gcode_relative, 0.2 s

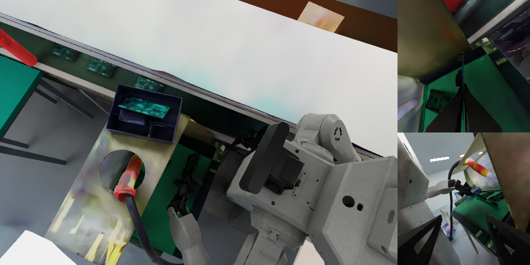R 171 -138 170, 46 87 18, 84 -37 -39, 89. L 332 90 145, 21 -79 -58, -84 17 -52, 2. Camera 244 141 1275, 13 -23 -96, -86 -51 0

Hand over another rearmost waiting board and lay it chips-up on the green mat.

T1 G91 G1 X0.0 Y0.0 Z0.0 A0.0 B0.0 C0.0 S90.0
T2 G91 G1 X5.7 Y5.2 Z-5.9 A1.3 B-7.9 C-0.4 S0.0
